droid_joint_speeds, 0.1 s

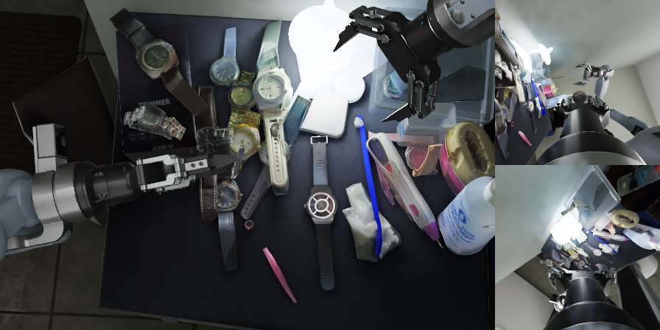R joints -14 53 -15 87 166 -5 87, 488 -106 238, -3 44 -90, -79 -56 -24, 103. L joints 29 -45 45 -65 -100 26 71, 398 52 219, 14 -98 16, -23 13 97, 43. Camera 115 36 1101, 30 0 -95, -1 -100 0

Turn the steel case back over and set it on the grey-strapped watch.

[0.20, 0.01, -0.24, -0.24, -0.01, -0.21, 0.00, 0.00, -0.24, 0.17, 0.08, -0.43, 0.51, -0.25, -0.77, 0.62]
